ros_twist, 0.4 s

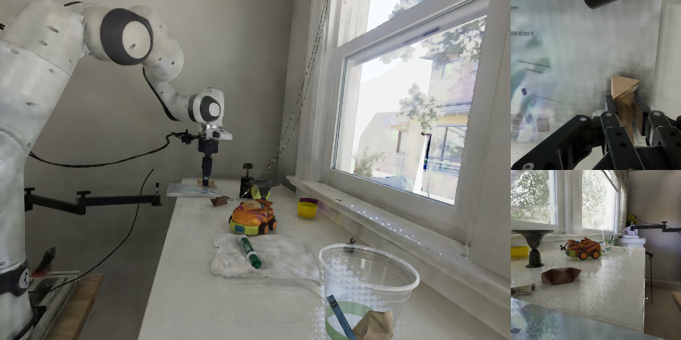R 441 470 29, -1 -1 -100, 6 100 -1, 22. Camera 306 -588 232, 30 95 -13, 95 -29 8

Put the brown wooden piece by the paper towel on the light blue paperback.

twist: {linear: {x: -0.001, y: 0.000, z: 0.001}, angular: {x: 0.00, y: 0.00, z: 0.00}}
gripper: {position: 0.000}
